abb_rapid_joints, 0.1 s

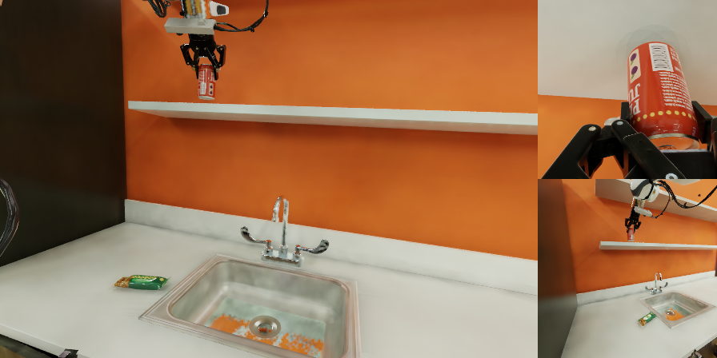R joints -3 16 16 -64 -5 111 0, 731 114 607, 51 9 -86, -16 99 1, 58. Camera -83 -353 424, 95 27 -16, 29 -96 6
MoveAbsJ [-3.2,15.8,15.6,-63.6,-4.8,110.6,-0.4], vmax, fine, tool0;
g_MoveTo 57.9;

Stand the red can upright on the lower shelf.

MoveAbsJ [-3.8,14.0,15.5,-68.1,-4.2,113.3,-0.6], vmax, fine, tool0;
g_MoveTo 18.3;
